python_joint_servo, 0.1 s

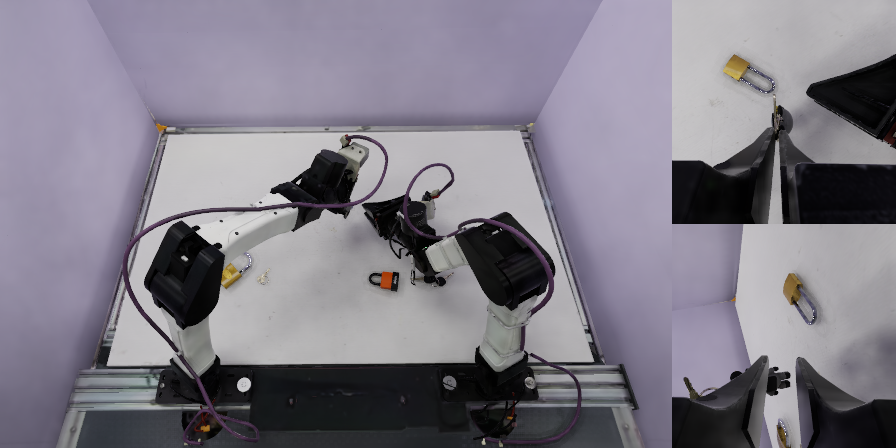R joints 26 110 41 45 4 84, 415 -67 72, 85 36 -39, -30 -27 -91, 23. L joints -39 106 80 -13 -6 -4, 404 -4 145, 66 -40 -63, -53 -85 -2, 2. Camera -156 7 953, 51 1 -86, 0 -100 -2
right.servo_j([0.455, 1.911, 0.709, 0.785, 0.063, 1.468])
right.gripper.move(0.023)
left.servo_j([-0.686, 1.854, 1.393, -0.220, -0.107, -0.070])
left.gripper.move(0.002)

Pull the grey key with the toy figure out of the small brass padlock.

right.servo_j([0.407, 1.831, 0.609, 0.872, -0.059, 1.238])
right.gripper.move(0.036)
left.servo_j([-0.699, 1.984, 1.531, -0.193, -0.065, 0.012])
left.gripper.move(0.000)
